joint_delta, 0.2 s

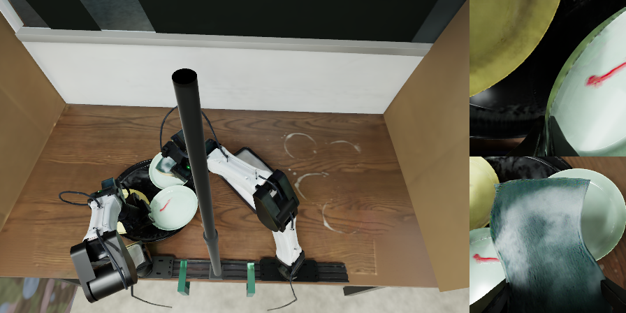R joints 49 111 96 -42 -8 -12, 308 145 167, 24 48 -84, 90 -43 1, 58. L joints 25 65 32 -61 25 -13, 149 241 64, 12 -40 -91, 61 -69 39, 3. Camera -168 -39 987, 55 -1 -84, 2 -100 3

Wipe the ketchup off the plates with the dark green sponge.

R560597583479421368459 L545481565508452408497
